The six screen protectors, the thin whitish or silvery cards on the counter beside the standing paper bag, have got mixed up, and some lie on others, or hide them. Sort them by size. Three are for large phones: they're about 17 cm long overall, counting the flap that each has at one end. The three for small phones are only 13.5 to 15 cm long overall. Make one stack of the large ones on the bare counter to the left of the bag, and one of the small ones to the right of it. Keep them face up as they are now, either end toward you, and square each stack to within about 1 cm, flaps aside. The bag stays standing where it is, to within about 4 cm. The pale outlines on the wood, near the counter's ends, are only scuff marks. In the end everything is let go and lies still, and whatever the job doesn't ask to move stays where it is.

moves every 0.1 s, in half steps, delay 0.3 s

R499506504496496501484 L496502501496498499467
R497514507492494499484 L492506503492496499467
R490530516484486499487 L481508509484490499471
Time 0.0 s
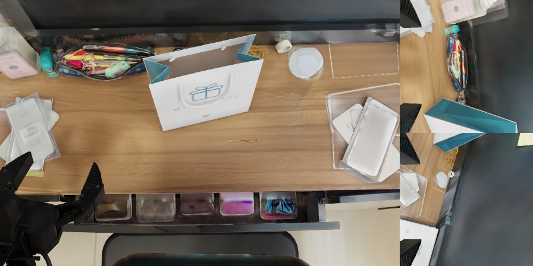C578 R610640282467557575592501540108e597654184 L444676282514556582599500483108e378605173

R486544525475480498494e570442495 L476512514477486498484
R483558531467474495500e592422507 L469510523471482497500e474512553
R485566531461470494500 L463514524467480495500e467512572
R481570533459468497500 L458512531467480499500
R481568535461468496500 L454516530465478500500
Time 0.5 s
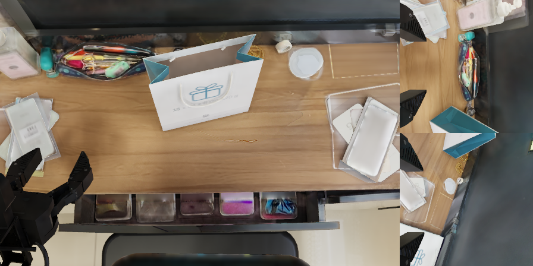C578 R608646286460566563587505549093e607647186 L440681282508569572600494494075e376606177

R479570534459472497500 L456514531467480497500
R478572536459474495500e562406597 L454518530465478498500
R477578532456486491500e548406610 L454520528465478498500
R478580526453496487500 L454522530465478498500
R476568512461514486500 L454526526465478498500
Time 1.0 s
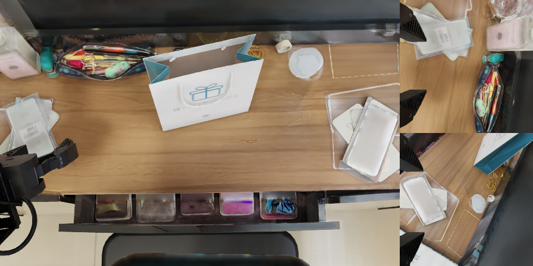C578 R603664295450583525572523566093e626628201 L431687286501590544598491516075e369607197

R481556505469530481500 L457530525465478498500
R473536498481536483500 L463534520471480497500
R483520497489540480500 L467536520475484498500
R486520486488550478500e507452517 L473544510482488499500
R482522477486560476500e509446505 L481550505486492500500
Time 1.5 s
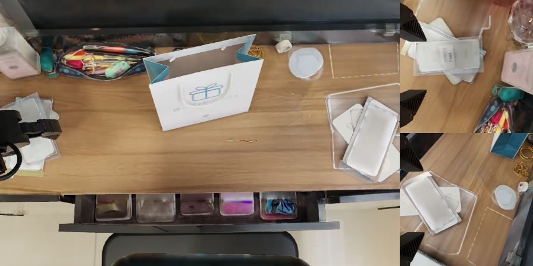C578 R597682298460592500580535549093e631614224 L421694291499599513593496537075e368605216

R482522475483570472500e511440492 L491540497492496499500
R487522468481580469500e512438484 L496526499
R496528460476586467500e511444480 L498514498
R502536447472588466500e509458480 L500506498
R502546437471580468500e506478485
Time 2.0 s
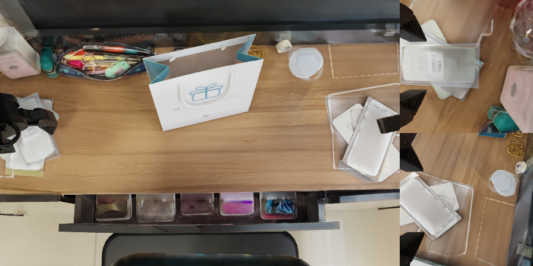C578 R591687298469595506591528530093e632607227 L417703293500600501590500544075e369604226

R496550436473564474500
R485548456483540484500
R480542479492528489500
R481546485495520493500
R486550488495514497500
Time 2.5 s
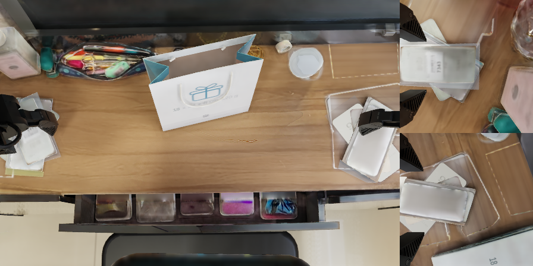C578 R590695292495600503596506471093e633603225 L417704293500600501590500544075e369604227

R492538491496506499500
R497528494
R498514498
R498504498
hold
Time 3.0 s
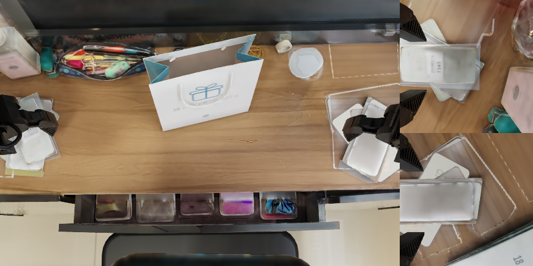C578 R587705289500600500591500458093e632612225 L417704293500600501590500544075e369604227

hold
R500510500 L498508500
R500518498 L498514500498498500500
R499524496 L498520498
R499524496 L498520498
R497520496 L498516498
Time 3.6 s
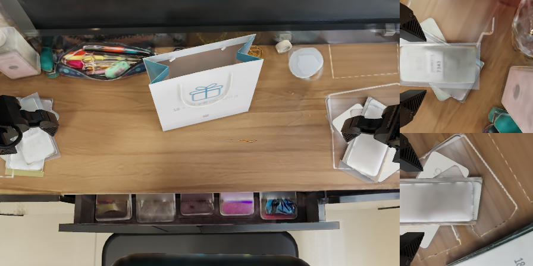C578 R587707289500600500591500458093e631614225 L417705293500600501590500544075e369605227

R498514498 L498512500
R500510498 L498508500
R500508500 L498506500
R500502498500500500494 L498502500500500500494
R498496498500500500494 L498496500500500500494
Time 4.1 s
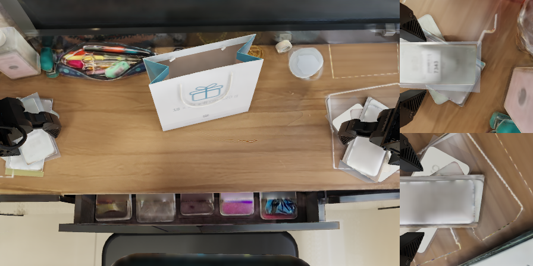C578 R587711289500600500591500458093e631617225 L417709293500600500590500545075e369605229

R498492498500500500482 L498494500500498500482
R498492498500500500484 L498494500500498500484
R498496500500500502488 L500496500500500498488
R496500499500500502494 L498498498500500500493
R498496498500500500494 L498494500500500500494
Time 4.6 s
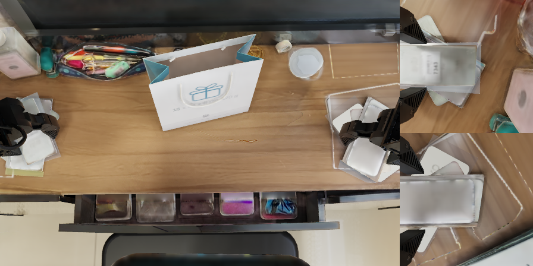C578 R587711289501600500591499458083e631617225 L417709293500600500589500545066e369605229

R500490498500500500494 L498488500500500500494
R500476498500500500504 L498474500500500500504
R502464500 L500462502
R502474502 L503472506
R502490502 L503486506
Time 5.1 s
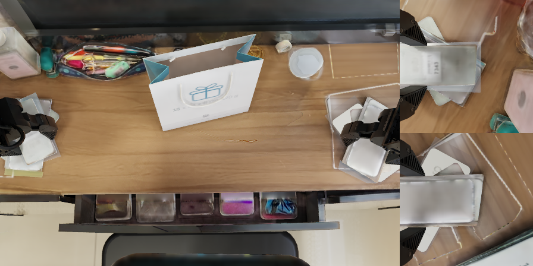C578 R587709289500600500591500458080e631615225 L416707292500600499589501545063e369605228

L500496502
L500496502
L500496502
L500496502
hold
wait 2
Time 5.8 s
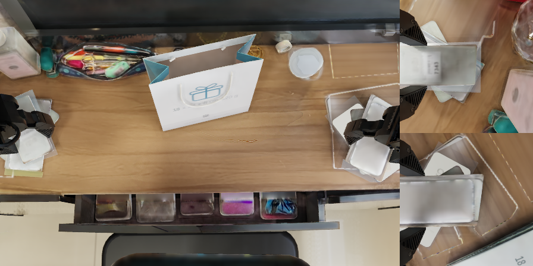C578 R587705289500600500591500458080e632612225 L416703293500600500589500545063e369604226

hold
L513498492
L526496484502502500500
L559494462504506499500
L584494442506510499500
L611494421506514499500
L618492414506514499500
L629492410506516499500
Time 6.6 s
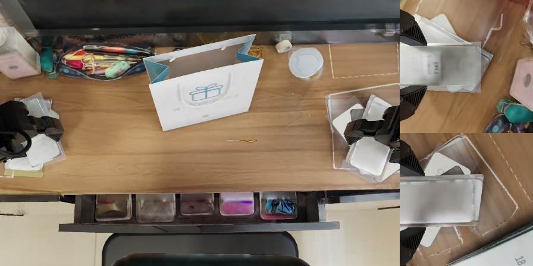C578 R587705289500600500591500458080e632612225 L424701289500600503590499543063e369605227

L630492412504516499500
L638494425502518498500
L641496443500518498500
L645498468500518500500
L649500492500518500500e662536650
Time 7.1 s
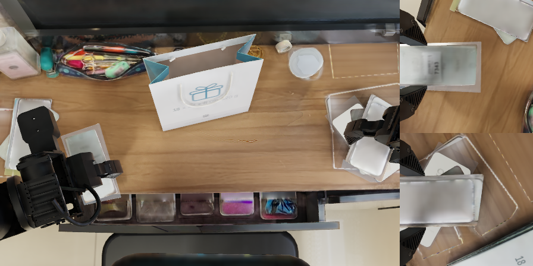C578 R587705289500600500591500458080e632612225 L454699271499599511595497532063e375609241

L648500512502516500500e668516621
L646498525502516500500
L644498527502514500500
L646500527502514500500e643494544
L646500525502514500500e641482532
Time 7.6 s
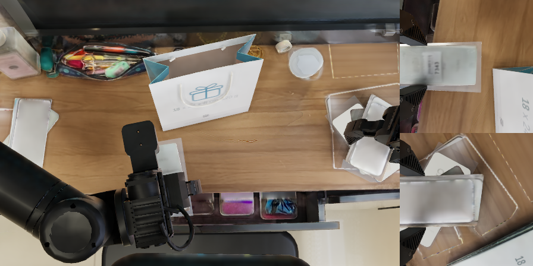C578 R587705289500600500591500458080e632612225 L490698267500599510599498517063e410617276

L647496533504514499500
L633498531500512500500
L619502533498510498500
L586506543496506499500
L561510549492504499500
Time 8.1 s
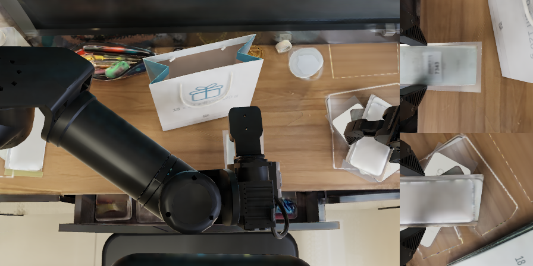C578 R587705289500600500591500458080e632612225 L526698272501599510600499503063e443617285

L529526554488500500500
L510544551484498499500
L502544536492498499500
L499540520
L500528500
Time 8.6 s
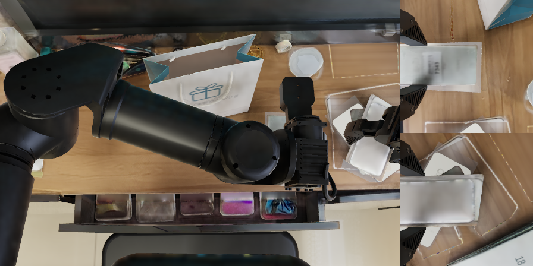C578 R587705289500600500591500458080e632612225 L542702282501600503600499497063e454621283

L500518498
L502508500
L502504498
hold
hold
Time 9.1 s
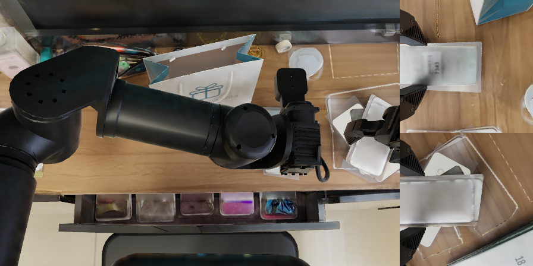C578 R587705289500600500591500458080e632612225 L542708285501600501600499498063e454624282

L502502500500500500514
L500504500498500500512
L500500500498500500510
L500494500
L499474496502500500500
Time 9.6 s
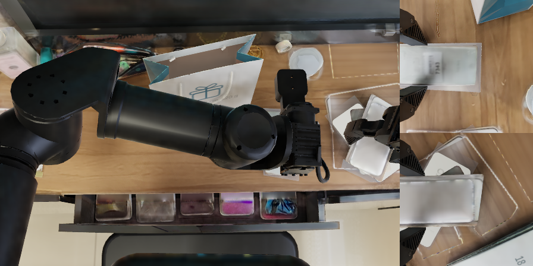C578 R587705289500600500591500458080e632612225 L542709285502600500600498498068e454624282

L499456492
L500454476508500499514
L499460460514500500514
R485498496 L469476446512502500512
R472496490502498500500 L439488449510502500505
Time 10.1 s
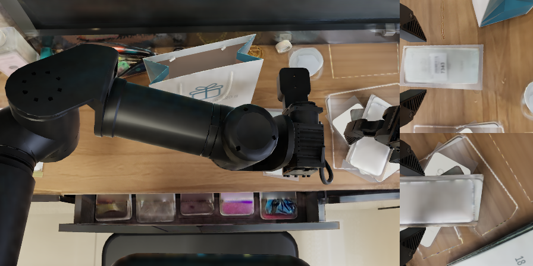C578 R587705289500600500591500458080e632612225 L542703284502600502600499498076e453623282

R431490475506492501500 L395498462507502503500e426466516
R405486463506490501500 L373498464e403454514
R374484450507486503500 L355498479
R362484448509486503500 L354500477
R350484449509484505500 L356502475
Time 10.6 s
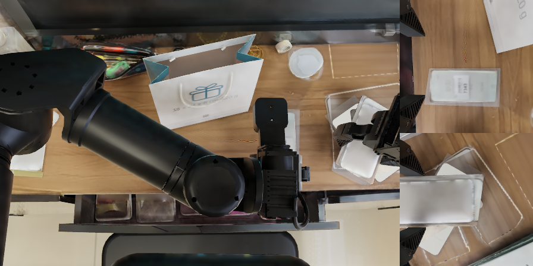C578 R579703286501600503592500460080e631615225 L528698274502599511600498498089e443619284

R347486456507484505500e445576560 L358502473498502502500e375440470
R344490465505484505500e443522625 L356502473e373430452
R348490472504482501500 L353498479500504502500
R338492478504480499500e387460713 L353502483
R328494479503478495500e343452720 L355502491
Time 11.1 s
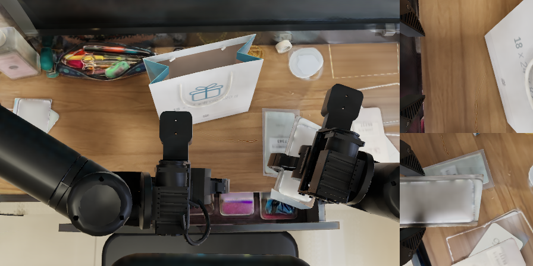C578 R546700275499600509595503470080e620632233 L493698269502599511600499497089e410609278

R326498480505476493500e308452701 L358504513496498503500
R336498486509476492500e298458652 L361504533494498501500
R350498490507478495500 L366504562494498501500
R356500487504484497500 L372506575494496501500
R356500485502486500500e350494522 L376506583496496501500
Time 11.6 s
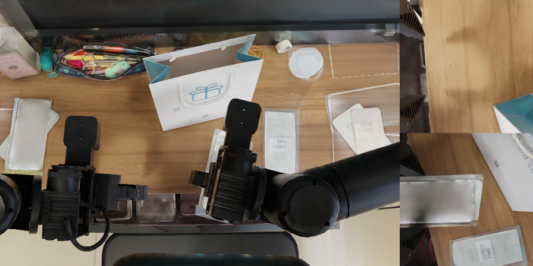C578 R509699269497600509598505481080e592629269 L457699268501600509600500493089e377598249

R356498487500486500500 L377508579494498501500
R378500510500488500500 L392510570494498501500
R395502527498490502500 L403514564
R435510559494496501500e473552468 L430526544496498503500
R465518573490500500500 L450536530
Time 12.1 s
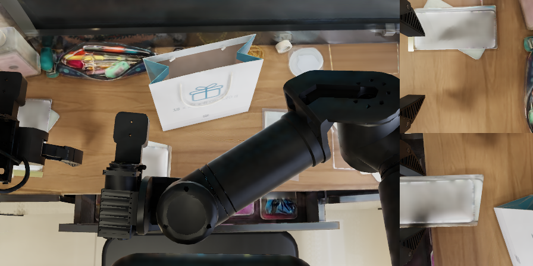C578 R474699266498599510600503495080e555627280 L426701284501600502600499493089e370599231

R488528577492502499500 L473534510
R495538568492502499500 L488526500
R501542540 L499514496
R501538518e499512492 L500506498
R498526500e499510494
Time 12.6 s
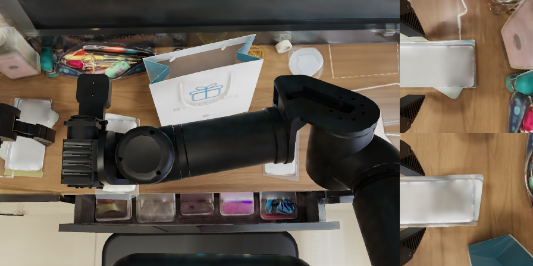C578 R462703281496600505600504500080e547634275 L413707293500600501600500494089e371596237

R498516498
R498508498
R498502498
R498500500
hold
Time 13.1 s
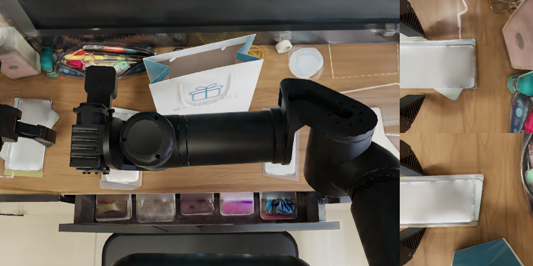C578 R462710284496600504600504499080e547636274 L413708293500600500600500494089e372596237

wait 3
R500502500500500500514 L498510498
R500506500500500500513 L496518499
R500500500500500500511 L495516497
R500494498500500500505e499472518 L498510498
R499474494e500460524 L498500500500498500494
